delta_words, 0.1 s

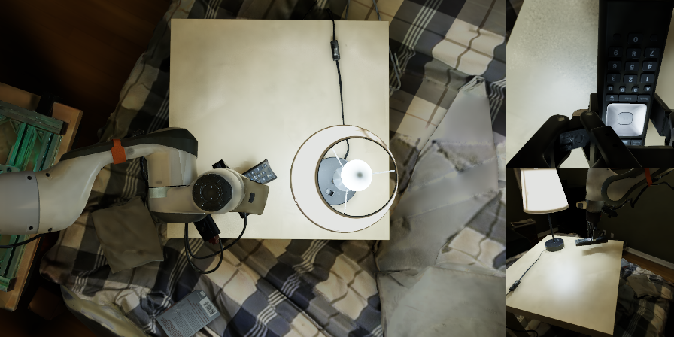R -32 1410 32, 10 99 4, -49 1 87, 49. Camera 1895, 0 100 6, 100 0 0

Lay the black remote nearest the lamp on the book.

R left 5 up 13 away 1 tipleft 1 close 40
